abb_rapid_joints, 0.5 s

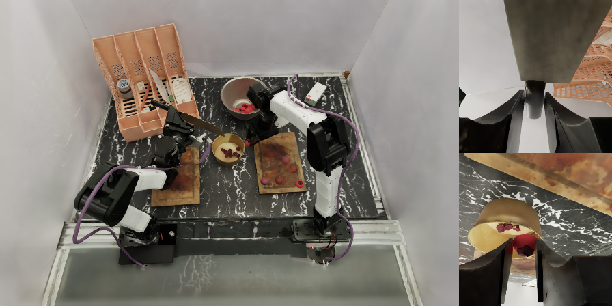R joints 29 115 96 -69 -4 94, 325 -78 103, 0 7 -100, -91 -41 -3, 26. L joints -27 84 21 65 -17 109, 378 207 228, 99 -16 4, 9 30 -95, 22. Camera -203 23 971, 48 -1 -88, -4 -100 -1
T_ROB_R: MoveAbsJ [29.0,115.1,95.8,-68.6,-3.7,94.3], vmax, fine, tool0;
T_ROB_R: g_MoveTo 25.9;
T_ROB_L: MoveAbsJ [-26.6,83.7,21.3,64.7,-17.1,108.8], vmax, fine, tool0;
T_ROB_L: g_MoveTo 21.6;

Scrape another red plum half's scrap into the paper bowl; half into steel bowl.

T_ROB_R: MoveAbsJ [31.0,123.2,107.9,-71.6,-11.7,105.8], vmax, fine, tool0;
T_ROB_R: g_MoveTo 23.8;
T_ROB_L: g_MoveTo 0.0;
